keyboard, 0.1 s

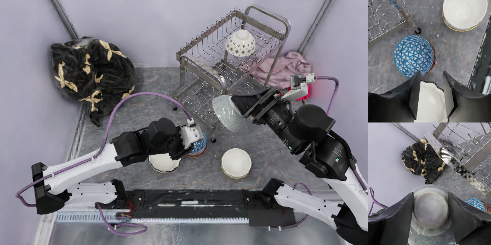R 147 508 364, -47 5 88, 62 73 29, 50. L -8 726 318, 74 59 33, 32 14 -94, 32. Camera 954, -3 87 50, 100 3 0

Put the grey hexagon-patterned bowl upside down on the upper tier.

R> d3 r8 w7 i2 e1 l1 x41 L> d4 f2 w1 j2
